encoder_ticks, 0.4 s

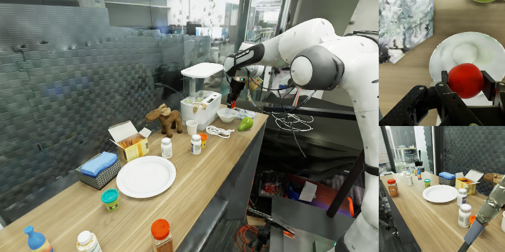R joints -37 34 -16 -82 15 127 -49, 515 -572 104, 19 -13 -97, 16 98 -10, 40. Camera 301 429 530, 37 -79 -49, -90 -43 0
1631,2437,1868,1116,2216,3496,1495,40

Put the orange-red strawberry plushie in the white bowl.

1627,2454,1870,1139,2220,3487,1492,0
